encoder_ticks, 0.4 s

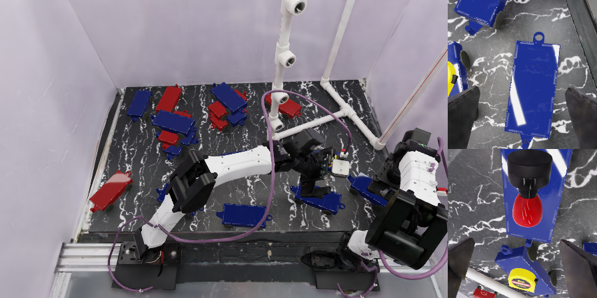R joints -31 77 54 -56 10 97, 232 -437 109, 9 -26 -96, -77 59 -23, 91. L joints -63 128 108 -21 30 31, 210 -247 132, -15 -81 -57, -96 24 -10, 92. Camera -175 15 939, 53 6 -84, 4 -100 -5
1697,2919,2666,1415,2160,3151,91,1335,3506,3273,1809,2388,2400,92

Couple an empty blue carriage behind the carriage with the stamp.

1697,2934,2664,1415,2155,3167,91,1326,3597,3368,1755,2442,2472,92
